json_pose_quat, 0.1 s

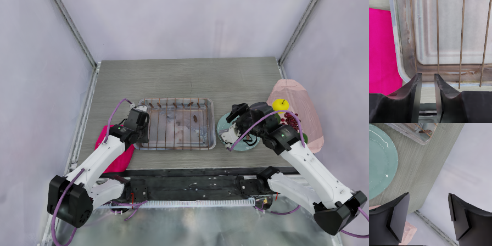R 257 -187 220, 63 45 -64, 49 41 77, 60. L 235 218 100, 54 -4 -84, -8 -100 0, 17. Camera -154 37 941, 47 -1 -88, -5 -100 -1
{"right": {"position": [0.257, -0.187, 0.220], "rotation": [0.205, 0.393, 0.815, 0.375], "gripper": 0.060}, "left": {"position": [0.235, 0.218, 0.100], "rotation": [0.012, 0.959, -0.038, 0.280], "gripper": 0.017}}

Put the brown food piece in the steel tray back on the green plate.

{"left": {"position": [0.232, 0.191, 0.108], "rotation": [0.006, 0.963, -0.026, 0.266], "gripper": 0.018}}
